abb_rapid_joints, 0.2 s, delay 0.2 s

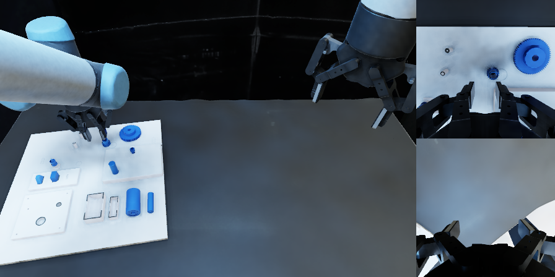R joints -205 -116 115 -90 -90 18, 337 -255 314, 0 1 -100, -67 -74 -1, 85. L joints -194 -70 112 -132 -90 -20, 552 254 66, 0 0 -100, 11 -99 0, 31. Camera 22 -30 597, 68 -2 -73, -5 -100 -1
T_ROB_R: MoveAbsJ [-204.6,-115.6,115.2,-89.6,-89.7,17.6], vmax, fine, tool0;
T_ROB_R: g_MoveTo 85.0;
T_ROB_L: MoveAbsJ [-193.6,-70.1,112.2,-131.8,-90.3,-19.9], vmax, fine, tool0;
T_ROB_L: g_MoveTo 30.7;

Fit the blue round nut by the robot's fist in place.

T_ROB_L: MoveAbsJ [-194.5,-67.9,110.3,-132.3,-90.3,-20.7], vmax, fine, tool0;
T_ROB_L: g_MoveTo 30.5;
